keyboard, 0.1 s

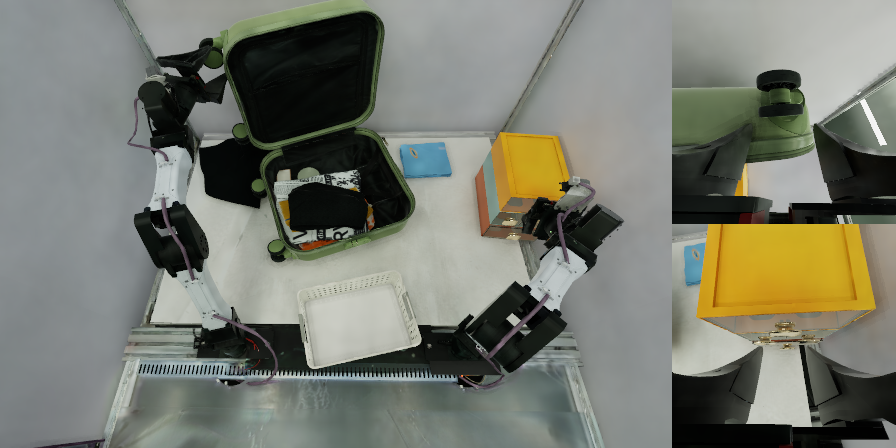R 508 773 449, 11 47 88, 99 2 -14, 56. L -317 511 749, 30 -20 93, -12 -98 -17, 81. Camera 956, -3 87 49, 100 3 0

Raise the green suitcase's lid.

R> d1 w3 L> a2 r1 s10
